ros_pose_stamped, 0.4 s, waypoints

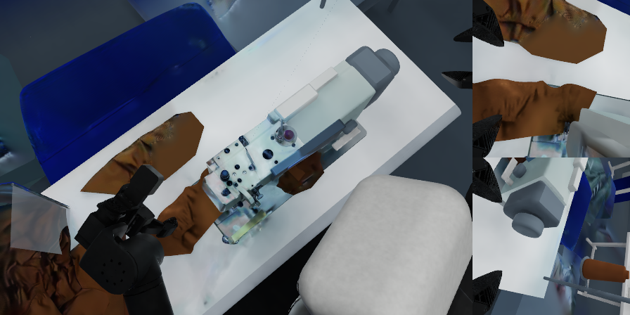R 264 -559 230, 72 37 -58, 46 -89 -1, 92. L 426 146 71, 7 -42 -91, -98 -18 0, 92. Camera 180 108 1071, 22 -17 -96, -62 -78 0
right_pose: {position: {x: 0.2643, y: -0.5594, z: 0.2297}, orientation: {x: -0.864, y: -0.207, z: -0.445, w: 0.110}}
right_gripper: {position: 0.0924}
left_pose: {position: {x: 0.4258, y: 0.1455, z: 0.0710}, orientation: {x: 0.749, y: -0.626, z: 0.166, w: 0.140}}
left_gripper: {position: 0.0924}

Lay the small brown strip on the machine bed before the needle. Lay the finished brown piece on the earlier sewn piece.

right_pose: {position: {x: 0.2519, y: -0.4454, z: 0.1458}, orientation: {x: -0.874, y: -0.257, z: -0.409, w: 0.046}}
left_pose: {position: {x: 0.4262, y: 0.1455, z: 0.0710}, orientation: {x: 0.749, y: -0.626, z: 0.166, w: 0.139}}
